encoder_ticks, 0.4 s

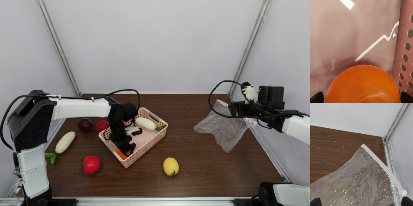R joints 1 62 44 -11 2 -9, 362 -401 207, 87 -2 -49, 6 -99 15, 95. L joints -44 109 77 -60 11 6, 226 145 46, -15 -11 -98, -74 -65 19, 94. Camera -173 1 651, 78 0 -63, 0 -100 0
2060,2758,2546,1927,2066,1944,95,1552,3287,2928,1364,2168,2116,94

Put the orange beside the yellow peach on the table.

2060,2758,2546,1927,2066,1944,95,1547,3284,2910,1380,2171,2110,95
